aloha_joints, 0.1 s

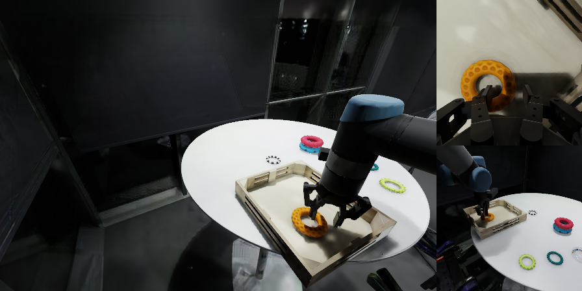R joints -174 -76 130 -144 -90 61, 419 179 47, 1 0 -100, -82 -58 0, 43. Camera 292 558 430, 76 -43 -49, -50 -87 -2
[-3.034, -1.324, 2.267, -2.521, -1.570, 1.065, 0.50]

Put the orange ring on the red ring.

[-3.034, -1.271, 2.278, -2.578, -1.573, 1.065, 0.41]
